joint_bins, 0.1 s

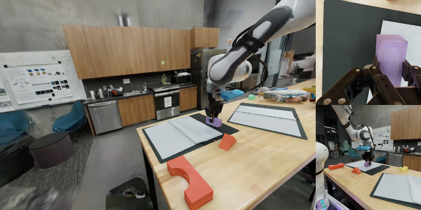R joints 0 -7 -8 -142 -1 136 -5, 458 -62 71, 0 2 -100, 5 100 2, 31. Camera 152 499 369, 81 -51 -30, -56 -82 -10

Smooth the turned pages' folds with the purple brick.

130 127 131 127 129 128 134 0
